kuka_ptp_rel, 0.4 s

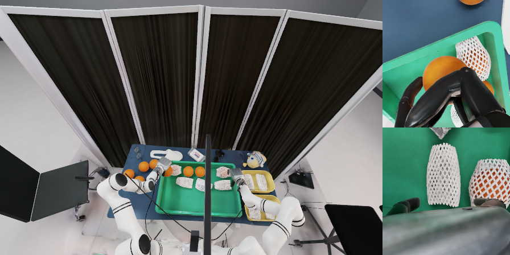R joints 44 -66 24 -103 -9 44 -65, 469 -237 100, -4 32 -95, 99 14 1, 79, tips -15 79 135, -22 146 140, -26 81 85, -45 81 83, -54 83 61. L joints -69 -59 -2 -102 16 40 51, 484 218 145, -7 -16 -98, 94 -35 0, 74, tips 15 80 133, 28 142 140, 27 81 83, 47 80 82, 56 81 61. Camera -63 30 1229, 67 3 -75, 7 -100 2

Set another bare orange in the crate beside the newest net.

R: PTP_REL {A1 -0.84, A2 0.54, A3 1.87, A4 3.04, A5 14.12, A6 12.23, A7 6.54}
R: GRIP(87.9)
R: SET_thumb({thumb_x -0.1, thumb_y -1.1, thumb_z 0.7})
R: SET_index({index_x 0.1, index_y 1.2, index_z -0.1})
L: PTP_REL {A1 -16.50, A2 -10.18, A3 0.57, A4 6.55, A5 -13.83, A6 0.40, A7 4.90}
L: GRIP(50.0)
